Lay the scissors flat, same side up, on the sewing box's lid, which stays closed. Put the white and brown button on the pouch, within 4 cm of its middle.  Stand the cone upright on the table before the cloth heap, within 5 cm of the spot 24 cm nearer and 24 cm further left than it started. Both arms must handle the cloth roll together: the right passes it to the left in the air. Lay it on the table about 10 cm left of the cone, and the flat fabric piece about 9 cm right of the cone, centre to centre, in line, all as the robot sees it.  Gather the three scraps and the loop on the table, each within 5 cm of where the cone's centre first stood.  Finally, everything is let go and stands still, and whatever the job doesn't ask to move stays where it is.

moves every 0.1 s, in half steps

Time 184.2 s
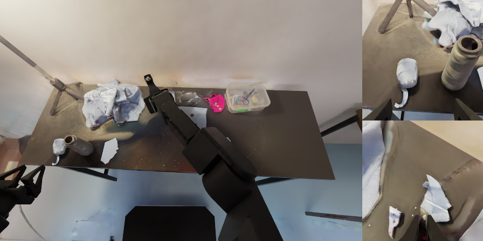C565 R468660350470580553587500549007e533606268 L386629273499550587600500501055e355603161

R484518495
R484520495
R485516493
R487512493
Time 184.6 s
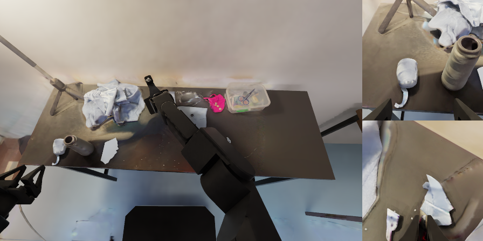C565 R468662350470580553587500549007e532606268 L386629273499550587600500501055e355603161

R487508493
R487506493
R485506493
R485506493
R488504495
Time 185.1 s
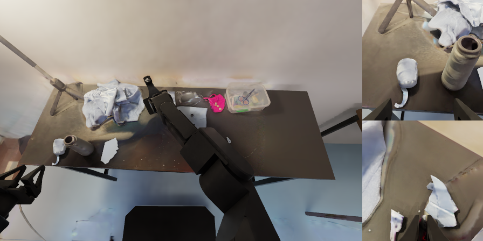C565 R466662350470580552587501549007e531606268 L386629273499550587600500501055e355603161

R494504496
R500504498
R500504498
R500504498
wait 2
